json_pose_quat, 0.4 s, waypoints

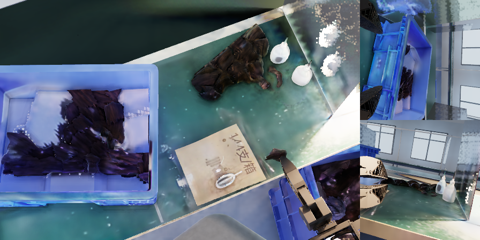R 272 -319 72, 99 3 -16, -15 -21 -97, 9. L 259 232 190, 95 -12 -29, -12 -99 3, 92. Camera 134 2 1101, 30 -12 -95, -38 -93 0
{"right": {"position": [0.272, -0.319, 0.072], "rotation": [0.416, -0.597, 0.472, -0.498], "gripper": 0.009}, "left": {"position": [0.259, 0.232, 0.190], "rotation": [0.047, 0.802, -0.039, 0.594], "gripper": 0.092}}

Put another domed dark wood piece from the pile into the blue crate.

{"right": {"position": [0.342, -0.266, 0.148], "rotation": [0.293, -0.723, 0.367, -0.507], "gripper": 0.000}}
